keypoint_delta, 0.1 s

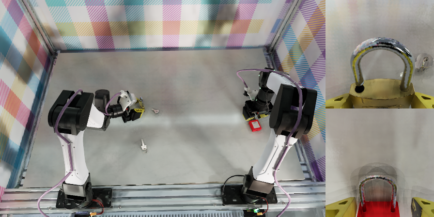R 404 926 508, 0 99 -12, 98 2 20, 46. L -103 920 562, 85 32 42, 44 2 -90, 47. Camera 948, 0 86 51, 100 0 0

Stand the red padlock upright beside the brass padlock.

R496504502497500502505499503 L500502499479501541519503460
